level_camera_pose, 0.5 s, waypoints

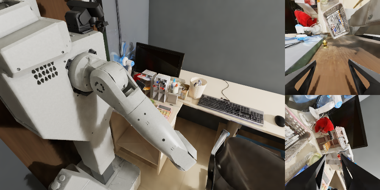R -15 640 915, 24 37 90, 54 -82 20, 41. L -305 343 1051, 2 100 -2, -49 -1 -87, 89. Camera 832, 0 62 78, 100 0 0
R496660479524537590554418520041 L424586513502600498451499413089

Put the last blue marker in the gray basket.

R518653480551538577526408528042
